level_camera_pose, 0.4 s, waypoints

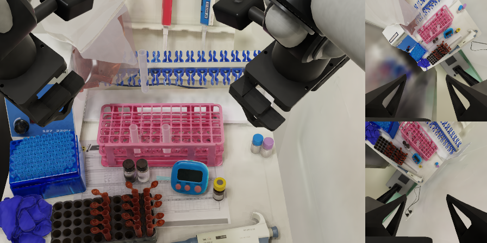R 119 424 387, -3 96 28, 72 -17 67, 89. L -177 410 384, 1 94 34, 78 20 -59, 89. Camera 786, 0 78 63, 100 0 0
R530606347497596528572483567089 L456602346501594534578520441089

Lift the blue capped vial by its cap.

R532615353500597524567483572078 L459605349506595531575516436083
